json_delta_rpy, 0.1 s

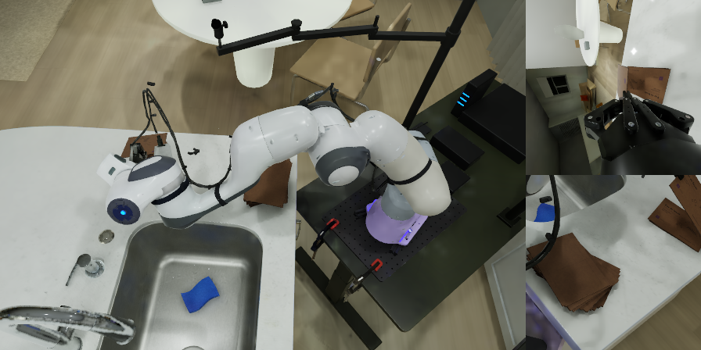R 581 -529 155, -36 -77 -53, 25 47 -85, 2. Camera 681 196 1039, -33 -44 -84, -81 59 1

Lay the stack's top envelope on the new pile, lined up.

{"arm": {"position": {"x": 0.3, "y": -0.6, "z": -7.0}, "grip": 0.00}}
